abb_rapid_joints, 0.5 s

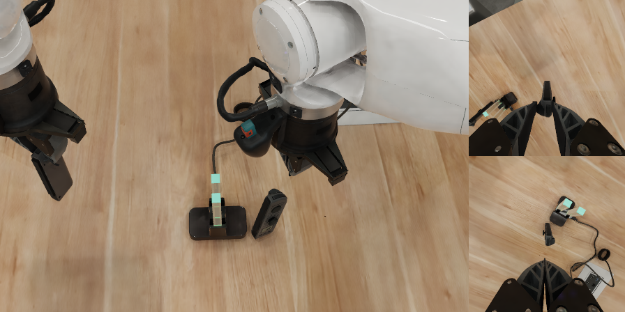R joints 9 -60 -15 -86 13 24 77, 449 -91 179, 0 0 -100, 87 48 0, 0. L joints -48 -65 67 -91 46 -59 5, 447 206 236, 1 1 -100, 47 88 1, 21. Camera 79 -1 801, 53 -1 -85, -3 -100 0
T_ROB_R: MoveAbsJ [8.6,-59.6,-15.4,-86.3,12.9,23.7,77.4], vmax, fine, tool0;
T_ROB_R: g_MoveTo 0.0;
T_ROB_L: MoveAbsJ [-47.7,-64.8,66.9,-90.8,45.7,-58.7,4.9], vmax, fine, tool0;
T_ROB_L: g_MoveTo 20.6;

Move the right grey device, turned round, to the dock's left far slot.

T_ROB_R: MoveAbsJ [5.9,-59.5,-14.5,-82.8,14.9,19.9,76.3], vmax, fine, tool0;
T_ROB_R: g_MoveTo 41.9;
T_ROB_L: MoveAbsJ [-47.6,-64.6,66.9,-90.8,45.6,-58.6,4.9], vmax, fine, tool0;
T_ROB_L: g_MoveTo 0.0;
